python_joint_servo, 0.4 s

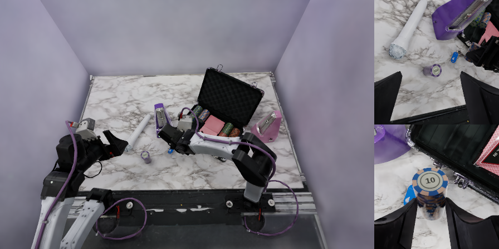R joints 56 101 67 -30 31 56, 265 -9 62, 62 3 -78, -8 -99 -10, 39. L joints -8 29 43 -43 10 -26, 197 237 216, 82 -28 -50, -4 -89 45, 84. Camera -124 -47 905, 50 1 -86, -2 -100 -2
right.servo_j([0.985, 1.769, 1.165, -0.516, 0.544, 0.973])
right.gripper.move(0.039)
left.servo_j([-0.133, 0.503, 0.756, -0.757, 0.175, -0.452])
left.gripper.move(0.084)

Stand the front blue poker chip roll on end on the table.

right.servo_j([1.209, 1.696, 0.903, 0.107, 0.863, 0.706])
right.gripper.move(0.020)
